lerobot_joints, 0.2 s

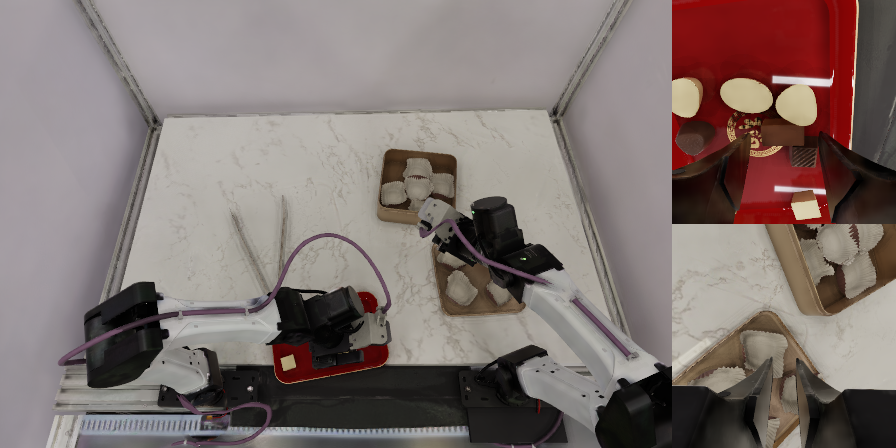R joints 21 58 40 -24 -5 -42, 276 -204 139, 64 35 -68, 74 -51 44, 18. L joints -71 81 41 -28 4 14, 80 49 39, 5 -40 -92, -100 -8 -2, 56. Camera -160 11 969, 49 3 -87, 1 -100 -3
{"right_j1.pos": 21.0, "right_j2.pos": 58.5, "right_j3.pos": 39.6, "right_j4.pos": -24.5, "right_j5.pos": -4.8, "right_j6.pos": -41.7, "right_grip.pos": 21, "left_j1.pos": -71.2, "left_j2.pos": 80.6, "left_j3.pos": 41.2, "left_j4.pos": -27.6, "left_j5.pos": 4.5, "left_j6.pos": 13.8, "left_grip.pos": 64}

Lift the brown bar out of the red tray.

{"right_j1.pos": 21.0, "right_j2.pos": 58.5, "right_j3.pos": 39.6, "right_j4.pos": -24.5, "right_j5.pos": -4.8, "right_j6.pos": -41.7, "right_grip.pos": 21, "left_j1.pos": -71.0, "left_j2.pos": 82.7, "left_j3.pos": 42.7, "left_j4.pos": -27.9, "left_j5.pos": 4.3, "left_j6.pos": 13.6, "left_grip.pos": 64}
